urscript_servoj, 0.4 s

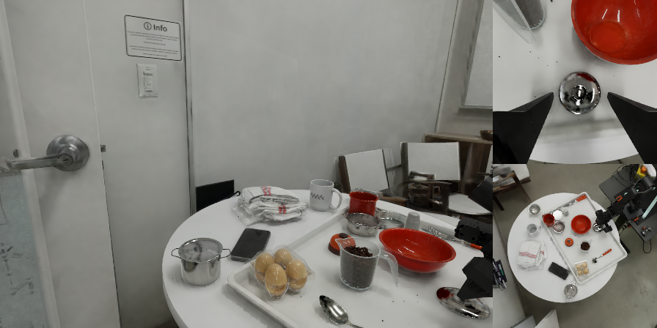R joints 0 94 24 4 0 0, 276 -1 53, 41 0 -91, 0 -100 0, 85. Camera 175 659 419, 75 -61 -25, -63 -78 2
servoj([-0.0034, 1.6371, 0.4156, 0.0729, 0.0000, -0.0083])
rq_move(4)

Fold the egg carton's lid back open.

servoj([0.1370, 1.6084, 0.5103, 0.0214, 0.0741, -0.0721])
